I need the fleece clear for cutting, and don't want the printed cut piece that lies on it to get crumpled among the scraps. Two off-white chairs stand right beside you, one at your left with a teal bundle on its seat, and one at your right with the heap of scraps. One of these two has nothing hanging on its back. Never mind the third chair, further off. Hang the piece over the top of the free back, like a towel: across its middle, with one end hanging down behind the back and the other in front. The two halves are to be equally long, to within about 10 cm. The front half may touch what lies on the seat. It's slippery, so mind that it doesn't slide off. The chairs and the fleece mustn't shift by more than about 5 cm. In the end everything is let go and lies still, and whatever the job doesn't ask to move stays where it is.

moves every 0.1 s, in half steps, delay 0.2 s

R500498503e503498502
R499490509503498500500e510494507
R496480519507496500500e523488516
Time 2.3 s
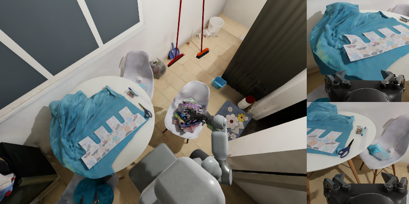C565 R562787354429558540549500587090e615766236 L392787210480558579596495528089e491762130

R493470530511496498500e535480523
R489460539511494498500e547470534
R481448543514492498500e556462545
R474442550516490499500e560454553
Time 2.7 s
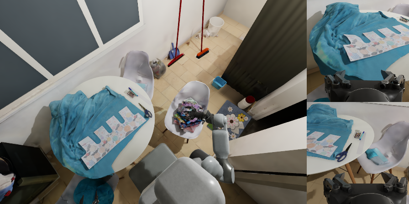C565 R560780359428555542548495588090e621762240 L392787210480558579596495528089e491762130

R463436552516488499500e564444561
R454432553514488501500e566434572
R441426551513488502500e564426578
R429428550512488504500e559418586
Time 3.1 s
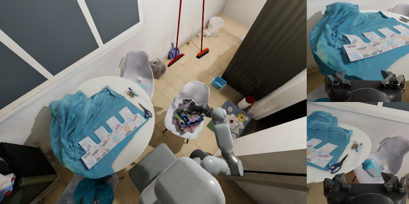C565 R553766370425549544543486589090e632753251 L392787210480558579596495528089e491762130

R416430545510486503500e552410596
R405438543506488505500e543402605
R394444537503488507500e530396613
R386460531496490505500e515392617
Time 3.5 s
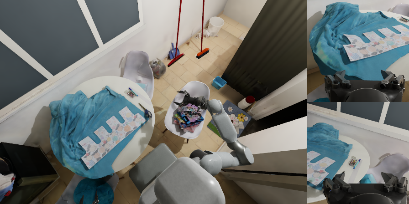C565 R538751381419540543538481590090e641736269 L392787210480558579596495528089e491762130

R380474527493492503500e498392622
R372488521489494502500e482392625
R369508514484498501500e466396623
R369528507482500497500e447400622
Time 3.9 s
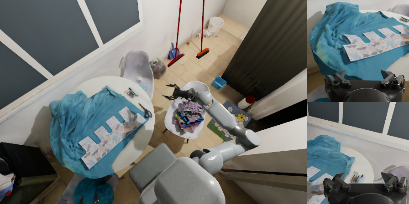C565 R518743387416537539537486592090e643719288 L392787210480558579596495528089e491762130

R374552498479502495500e430408617
R380570492477506491500e417416612
R387590483476508485500e401428606
R395602474476510482500e392438599
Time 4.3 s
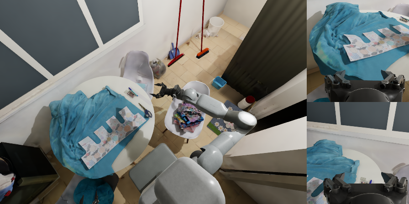C565 R492749390418543538542501591090e630699313 L392787210480558579596495528089e491762130

R410614467477512481500e383448588
R423624457479512478500e378460577
R441636445478512472500e375470568
R456632438479512470500e376480556
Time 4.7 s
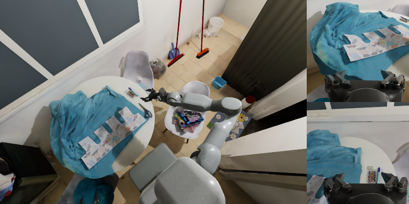C565 R475770387428558538553511584090e610689330 L392787210480558579596495528089e491762130

R470626436484512471500e380488544
R482620433485512472500e384494535
R493612431487510471500e393500526
R502598435490508473500e403504519
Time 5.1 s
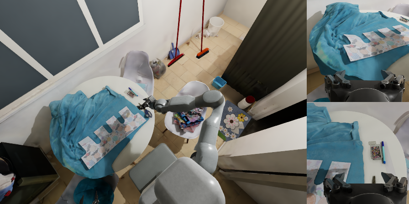C565 R470794376445575537565510576090e588686339 L392787210480558579596495528089e491762130

R506582440493506475500e415506513
R513570448494506478500e428506507
R509554457496504482500e440506504
R508540469497502488500e457506501
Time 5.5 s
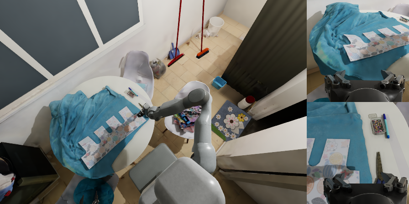C565 R472811365462585535571503571090e572686342 L392787210480558579596495528089e491762130

R504524481497500493500e474504501
R505510494e490502500
R503504500
hold
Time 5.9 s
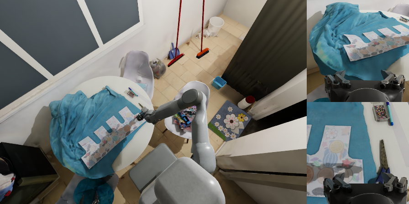C565 R473816361467588534571500570090e565687342 L392787210480558579596495528089e491762130

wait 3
R500506500501502498460
R497510500501502498460
R494510498500500500470
R493508500500500500489
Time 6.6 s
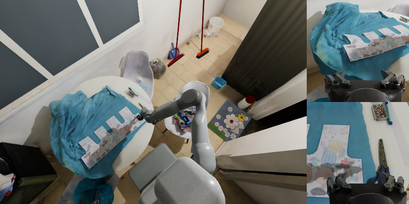C565 R473817361468588535572499569060e564687342 L392787210480558579596495528089e491762130

R492508501
R492506501
R492506501
R490508500500502503500
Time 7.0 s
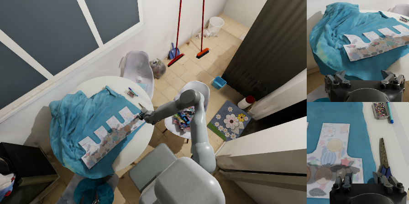C565 R473819361469588535572499569050e563688343 L392787210480558579596495528089e491762130

R490508500
R493510500
R492508501
R490506500500502500500
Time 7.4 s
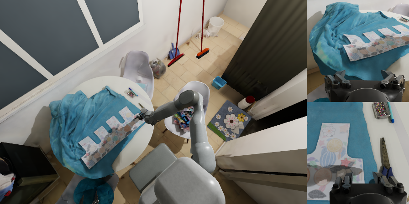C565 R472821361468588535573499569050e561690343 L392787210480558579596495528089e491762130

R490506500
R490508503
R492510504
R493506503
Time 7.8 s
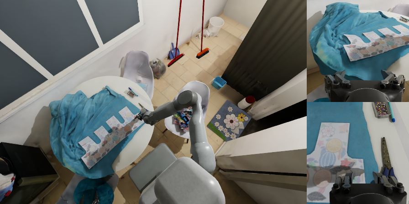C565 R471822362469588535573499568050e559691343 L392787210480558579596495528089e491762130

R493504503
R493506503
R493508503
R492506501
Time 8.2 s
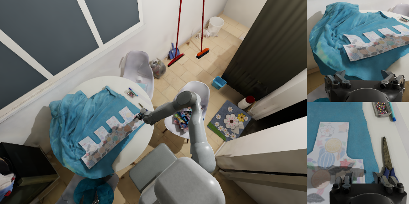C565 R471824363469588535574499568050e558692343 L392787210480558579596495528089e491762130

R492504501
R490506503
R492508504
R493506503
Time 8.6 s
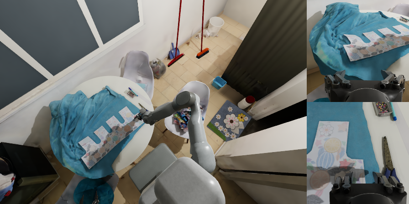C565 R470826363469588535573499568050e557693343 L392787210480558579596495528089e491762130

R493504503
R490506503
R492508504
R493506503
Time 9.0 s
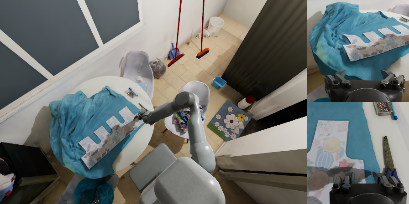C565 R469828364469588535574499568050e556694342 L392787210480558579596495528089e491762130

R493506503
R493508503
R500500500
R500500500
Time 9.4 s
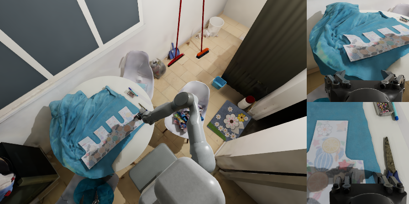C565 R468828365469588536574499568050e556695342 L392787210480558579596495528089e491762130

hold
hold
R500500500500500500460
R500500500500500500460
R503502500500500500460
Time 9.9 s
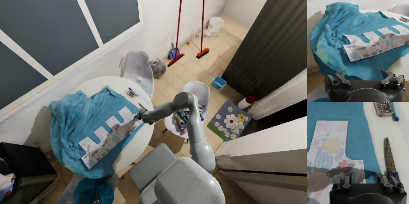C565 R468828365468588536573499568045e555695342 L392787210480558579596495528089e491762130

R501502498500500500479
R501502498500500500491
R501500498500500500491
R501500498500500500491
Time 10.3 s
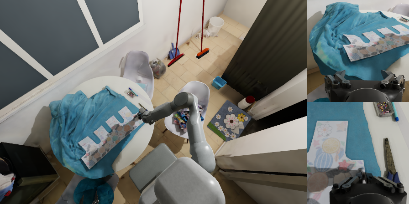C565 R468828365468588536573499568009e555695342 L392787210480558579596495528089e491762130

R494460491505486496491
R490418483511472491491
R478386482513466492491
R476380485512464497491
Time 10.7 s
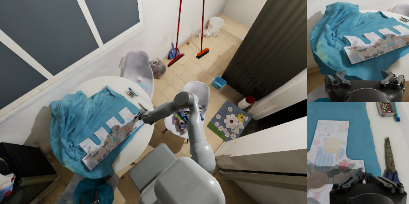C565 R468823362469588535566494575009e557690342 L392787210480558579596495528089e491762130

R481380486513464499491
R485378487513462499491
R486374485512462501491
R488370489512462504491
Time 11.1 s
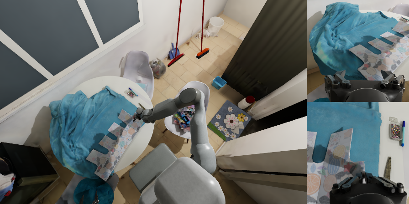C565 R465801357463587532543486589009e563675340 L392787210480558579596495528089e491762130

R491370489514462505491
R495368489516464504491
R497366488516464509491e570426457
R497366488515464513491e575430450
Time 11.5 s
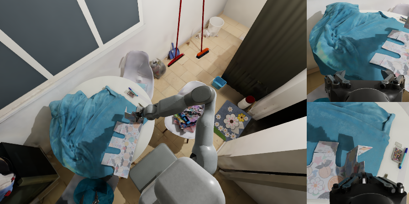C565 R464778353453584528517478596009e575662335 L392787210480558579596495528089e491762130

R503366492517464510491
R504366491517464510491
R502412501511482508491
R501462508505498504491e514478481
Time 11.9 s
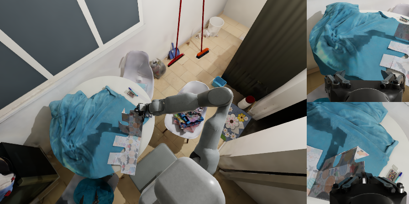C565 R464754349442578521492469595009e587652327 L392787210480558579596495528089e491762130

R500494503e494482491
R497494500
R497494500
R497494500
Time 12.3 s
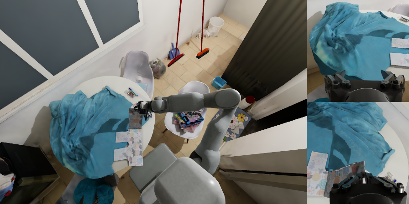C565 R464750350440577522491467594009e592649324 L392787210480558579596495528089e491762130

R499494502
hold
hold
hold
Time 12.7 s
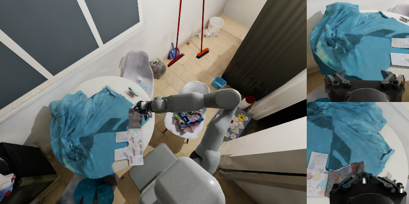C565 R464749350440577522491467594009e592649324 L392787210480558579596495528089e491762130

hold
hold
hold
hold
